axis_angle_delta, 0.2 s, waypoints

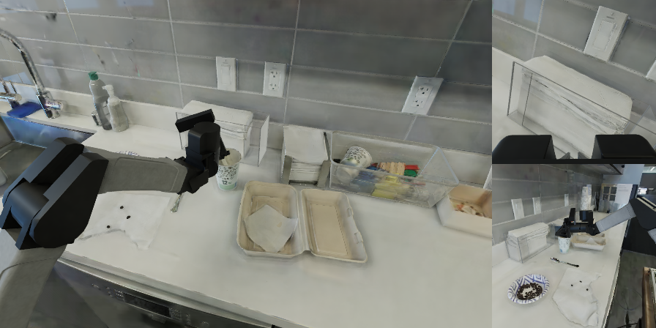R 639 -92 131, 93 36 -11, 37 -87 31, 8. Camera 53 -374 564, 75 24 -62, 32 -95 2

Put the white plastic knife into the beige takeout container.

position: -0.2 0.4 2.8; rotation: -0.08 -1.00 0.00 1.6; gripper: 0.2
